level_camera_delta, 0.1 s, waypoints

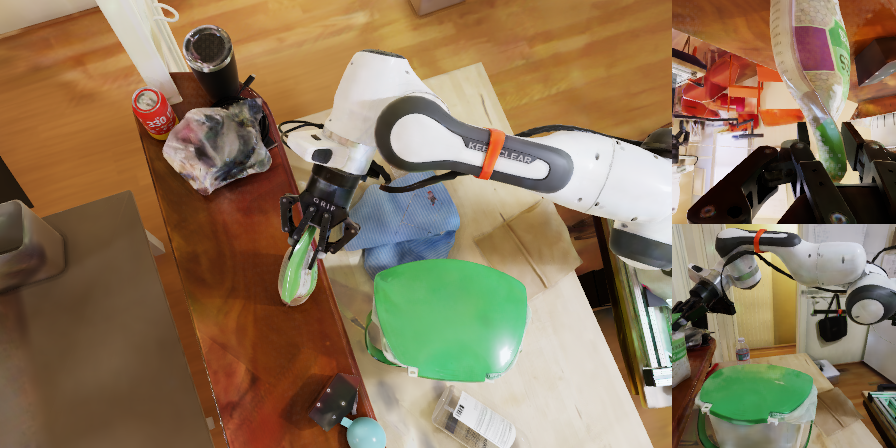R -47 944 188, -35 55 -76, 91 -1 -42, 28. Camera 1283, 1 97 25, 100 -1 0

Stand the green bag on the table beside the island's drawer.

R502505503502501500472
